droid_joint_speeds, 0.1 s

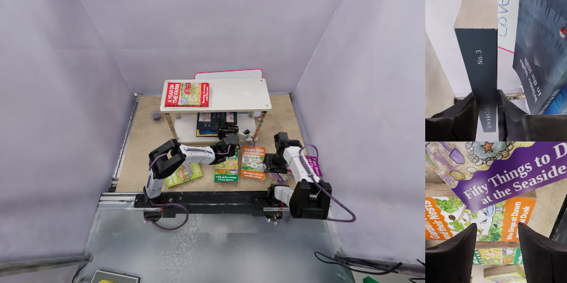R joints -3 64 40 -65 2 92, 159 -283 74, 0 -3 -100, -100 9 0, 49. L joints -64 115 71 36 -64 84, 356 -37 216, 100 1 -9, -9 1 -100, 21. Camera -176 -3 952, 49 1 -87, 0 -100 -1

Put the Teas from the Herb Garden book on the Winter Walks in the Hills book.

[0.00, 0.00, 0.00, 0.00, 0.00, 0.00, 0.44, 0.04, 0.17, -0.08, 0.33, 0.07, 0.03, 1.00]
